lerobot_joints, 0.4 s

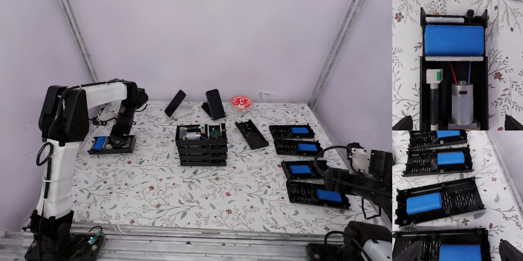R joints -8 22 20 -40 0 0, 201 -426 109, 74 -10 -67, -13 -99 0, 81. L joints -15 130 107 -75 -25 -113, 411 360 66, 1 45 -89, 99 9 5, 93. Camera -186 2 643, 74 4 -67, 4 -100 -1
{"right_j1.pos": -8.0, "right_j2.pos": 22.5, "right_j3.pos": 20.1, "right_j4.pos": -39.9, "right_j5.pos": -0.5, "right_j6.pos": -0.5, "right_grip.pos": 85, "left_j1.pos": -15.3, "left_j2.pos": 129.5, "left_j3.pos": 107.1, "left_j4.pos": -75.4, "left_j5.pos": -25.5, "left_j6.pos": -113.1, "left_grip.pos": 99}

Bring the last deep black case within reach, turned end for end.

{"right_j1.pos": -8.0, "right_j2.pos": 22.5, "right_j3.pos": 20.1, "right_j4.pos": -39.9, "right_j5.pos": -0.5, "right_j6.pos": -0.5, "right_grip.pos": 85, "left_j1.pos": -15.4, "left_j2.pos": 132.6, "left_j3.pos": 107.4, "left_j4.pos": -75.8, "left_j5.pos": -25.7, "left_j6.pos": -113.1, "left_grip.pos": 100}
